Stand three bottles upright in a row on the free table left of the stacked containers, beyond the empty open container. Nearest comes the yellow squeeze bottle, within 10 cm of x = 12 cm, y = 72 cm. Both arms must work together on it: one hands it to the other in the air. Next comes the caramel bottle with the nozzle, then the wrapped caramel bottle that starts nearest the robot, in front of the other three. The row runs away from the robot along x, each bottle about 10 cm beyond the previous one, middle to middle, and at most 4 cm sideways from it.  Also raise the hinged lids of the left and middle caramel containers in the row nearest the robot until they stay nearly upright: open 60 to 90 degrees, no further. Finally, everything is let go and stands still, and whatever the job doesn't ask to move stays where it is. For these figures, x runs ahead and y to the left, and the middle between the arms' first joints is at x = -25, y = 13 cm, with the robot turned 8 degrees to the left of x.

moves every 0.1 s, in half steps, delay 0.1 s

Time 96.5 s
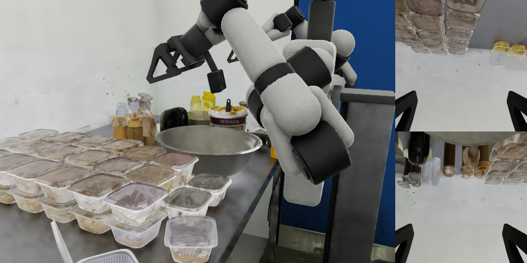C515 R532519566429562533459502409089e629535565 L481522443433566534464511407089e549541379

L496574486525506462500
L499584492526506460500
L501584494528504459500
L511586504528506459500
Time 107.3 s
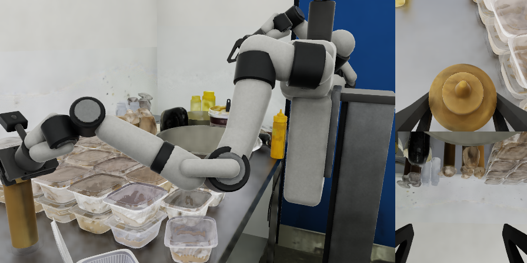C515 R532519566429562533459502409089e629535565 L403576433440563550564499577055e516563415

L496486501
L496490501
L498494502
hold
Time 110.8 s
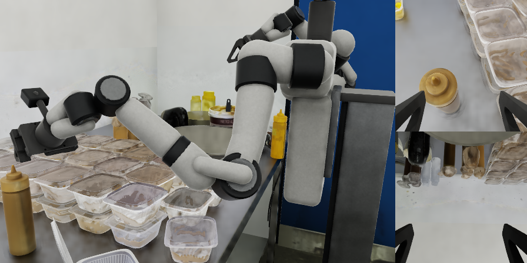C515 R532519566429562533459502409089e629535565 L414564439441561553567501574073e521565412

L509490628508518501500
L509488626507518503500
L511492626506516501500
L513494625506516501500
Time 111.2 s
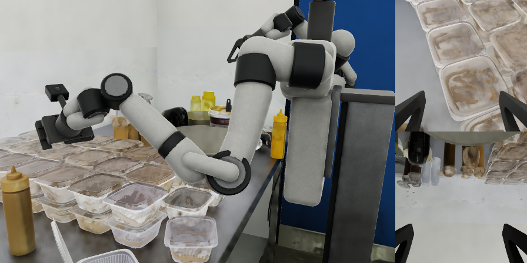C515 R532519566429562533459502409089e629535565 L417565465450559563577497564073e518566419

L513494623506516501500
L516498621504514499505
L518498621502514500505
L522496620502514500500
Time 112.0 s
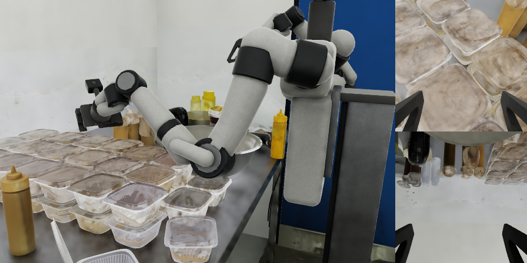C515 R532519566429562533459502409089e629535565 L427567516465559573589495546076e511564439

L540492619500514502500
L544488617500516502500
L548484618500516502500
L552484614499514504500
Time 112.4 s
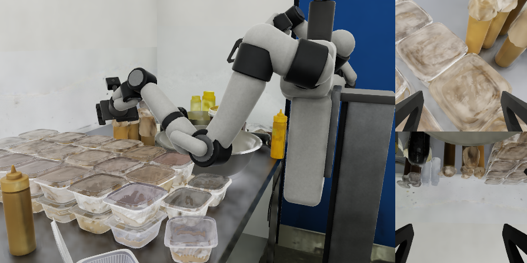C515 R532519566429562533459502409089e629535565 L437568539474560576593495537076e510562451

L558484615499516504500
L557484607501516504500
L553482597501514504500
L547482580501512504500
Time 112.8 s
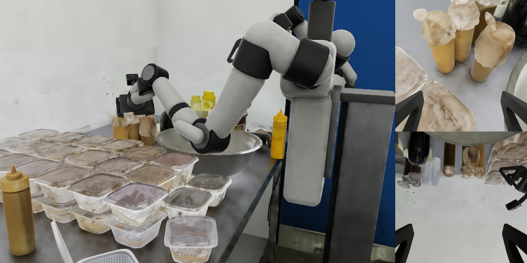C515 R532519566429562533459502409089e629535565 L449568560481562576596497527076e511558462

L541482569501510504500
L528486548501506504500
L522488537501506504500
L509490519
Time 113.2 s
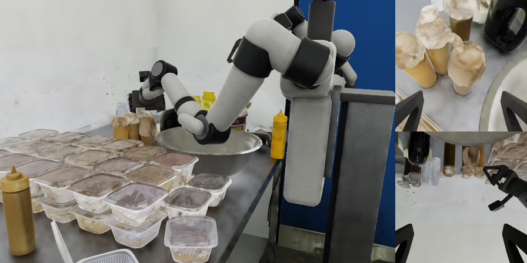C515 R532519566429562533459502409089e629535565 L457566572484562577598498521076e512555469

L501490508
L499492504
L499492504
L499492504
L499492504
L499494504
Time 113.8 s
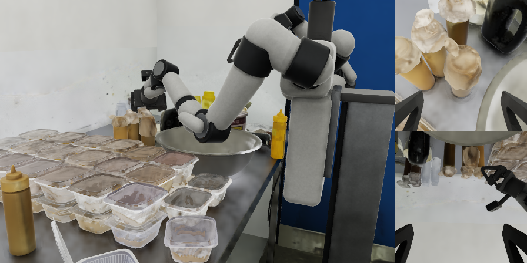C515 R532519566429562533459502409089e629535565 L457566573485562577598499521076e512554470

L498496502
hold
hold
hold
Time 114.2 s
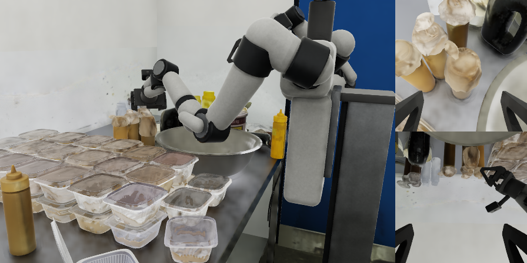C515 R532519566429562533459502409089e629535565 L457565574484562577598499520076e512554471

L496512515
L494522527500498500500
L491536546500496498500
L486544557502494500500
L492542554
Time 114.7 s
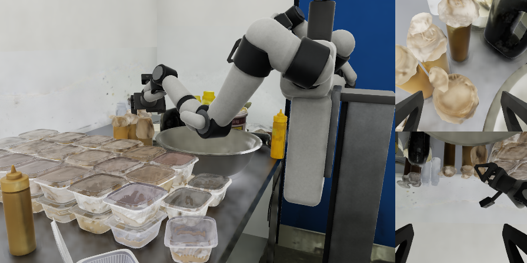C515 R532519566429562533459502409089e629535565 L456571581483562576598500522076e513552476

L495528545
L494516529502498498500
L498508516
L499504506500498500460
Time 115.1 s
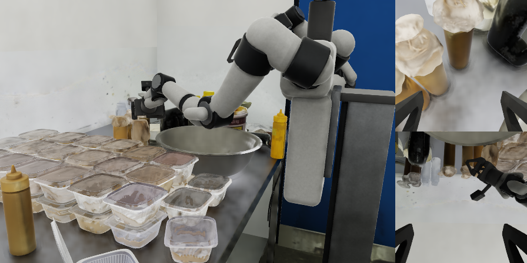C515 R532519566429562533459502409089e629535565 L455577589482562577597500523077e515547483

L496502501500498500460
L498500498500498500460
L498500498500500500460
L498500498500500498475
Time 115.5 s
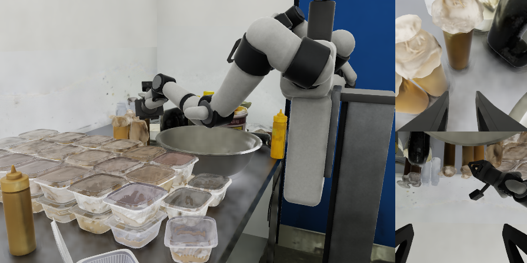C515 R532519566429562533459502409089e629535565 L455578589482562577597500523017e515546483

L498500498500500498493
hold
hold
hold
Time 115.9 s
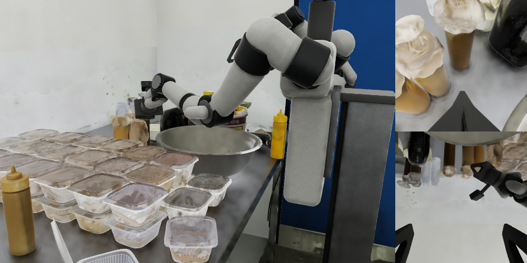C515 R532519566429562533459502409089e629535565 L454577589481562576597500524000e515546483

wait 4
L501486496500500500522
L501472494500500500522
L498454476502498502540
L500450458500498500540
L498460423500498500540
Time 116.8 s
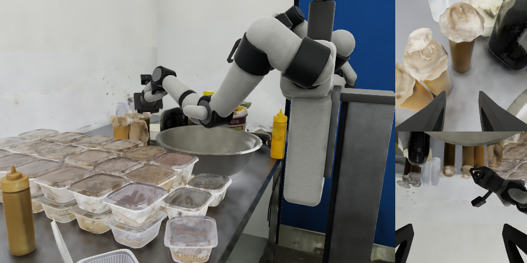C515 R532519566429562533459502409089e629535565 L454569586480561577597500525041e514548481

L501476399498498498530
L499496389496496499516
L500508391496498499506
L505516412
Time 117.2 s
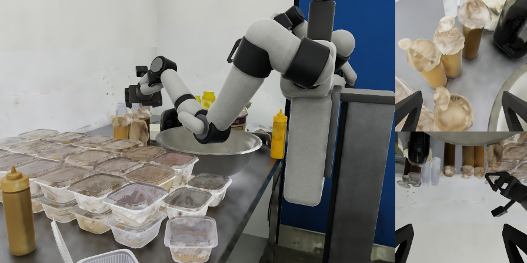C515 R532519566429562533459502409089e629535565 L452562567478560577596500528079e512555469

L503518425498498498500
L504518447
L502514459
L505510479
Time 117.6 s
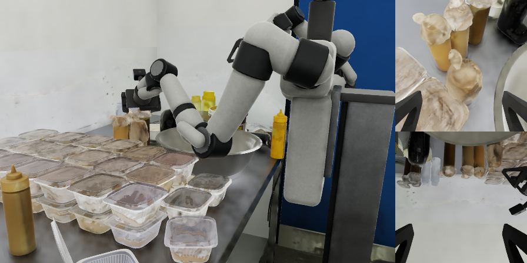C515 R532519566429562533459502409089e629535565 L452563555477561576596501528079e512560458

L503506491
L506504497
L506504499
L506504499
L506504497
L504502497
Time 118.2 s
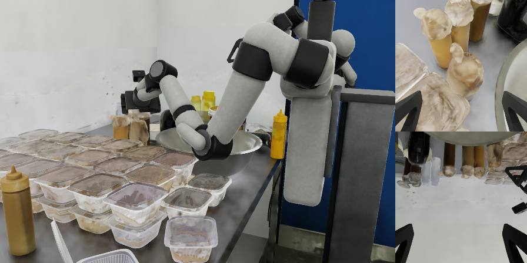C515 R532519566429562533459502409089e629535565 L452564553477561576596500529079e512561456

hold
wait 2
L498512514
L494522527
L487540547
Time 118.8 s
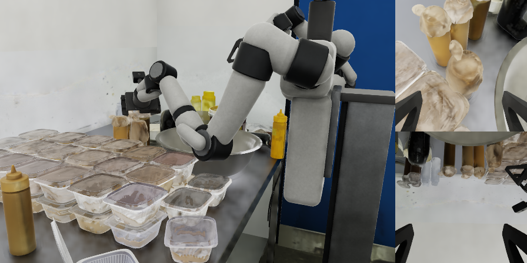C515 R532519566429562533459502409089e629535565 L452566553478562575596499528079e512561457

L485544563
L487540559
L491530550
L491514534
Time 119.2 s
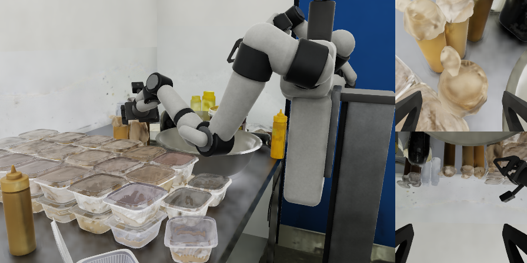C515 R532519566429562533459502409089e629535565 L450575562480562575596498528079e513560463

L491506522
L492498511501496504460
L490494503501496504460
L492492501501498504460
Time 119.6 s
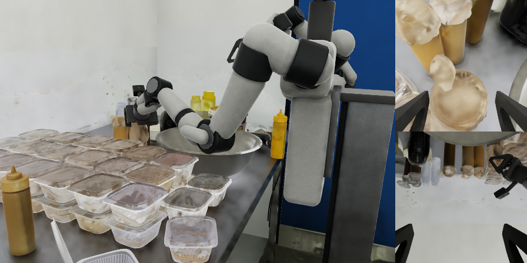C515 R532519566429562533459502409089e629535565 L450578567480562576596498528055e514560467

L492494501501498504460
L492496501500498502467
L492496501500498502467
L494496501501498504467
